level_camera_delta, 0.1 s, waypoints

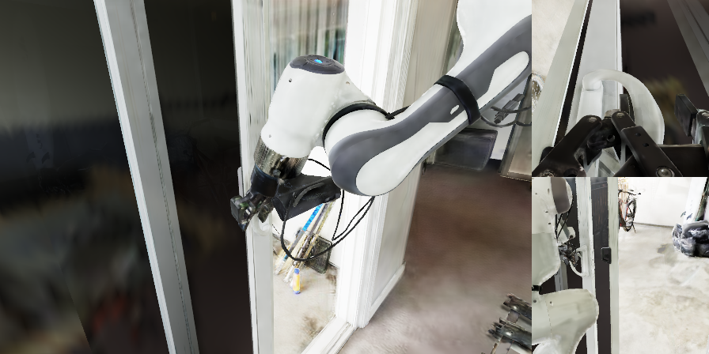R -34 284 487, -30 89 35, -76 0 -65, 44. Camera 539, -1 35 94, 100 2 0

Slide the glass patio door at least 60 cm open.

R505497503502503502512
